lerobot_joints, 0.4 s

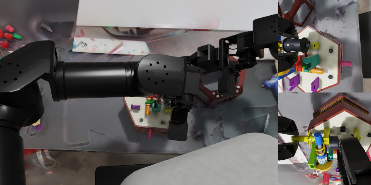R joints -74 -44 95 -70 35 -47 10, 483 -79 158, 11 71 -70, 12 69 72, 16. L joints -79 17 -100 -100 -31 -9 -80, 375 -58 174, 19 1 -98, 16 99 4, 31. Camera 151 56 914, 31 -2 -95, -5 -100 0
{"right_j1.pos": -73.6, "right_j2.pos": -43.6, "right_j3.pos": 94.6, "right_j4.pos": -70.3, "right_j5.pos": 35.1, "right_j6.pos": -46.6, "right_j7.pos": 10.1, "right_grip.pos": 17, "left_j1.pos": -78.9, "left_j2.pos": 16.7, "left_j3.pos": -99.5, "left_j4.pos": -100.3, "left_j5.pos": -31.1, "left_j6.pos": -9.3, "left_j7.pos": -79.6, "left_grip.pos": 33}

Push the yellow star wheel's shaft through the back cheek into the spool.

{"right_j1.pos": -73.6, "right_j2.pos": -43.6, "right_j3.pos": 94.6, "right_j4.pos": -70.3, "right_j5.pos": 35.1, "right_j6.pos": -46.6, "right_j7.pos": 10.1, "right_grip.pos": 0, "left_j1.pos": -78.5, "left_j2.pos": 16.5, "left_j3.pos": -100.0, "left_j4.pos": -99.7, "left_j5.pos": -31.6, "left_j6.pos": -9.4, "left_j7.pos": -79.0, "left_grip.pos": 0}
